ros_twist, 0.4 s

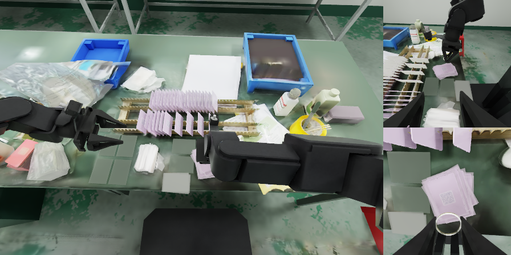R 412 -34 88, 17 8 -98, -1 -100 -8, 31. L 430 216 212, 0 -95 -30, -100 0 1, 45. Base. Camera 217 24 618, 50 0 -87, 0 -100 0

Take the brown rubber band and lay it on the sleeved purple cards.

right_twist: {linear: {x: -0.007, y: -0.003, z: -0.035}, angular: {x: -0.16, y: 0.02, z: 0.00}}
right_gripper: {position: 0.025}
left_twist: {linear: {x: 0.000, y: 0.001, z: 0.000}, angular: {x: 0.00, y: 0.00, z: 0.00}}
left_gripper: {position: 0.046}
cmd_vel: {linear: {x: 0.000, y: 0.000}, angular: {z: 0.000}}
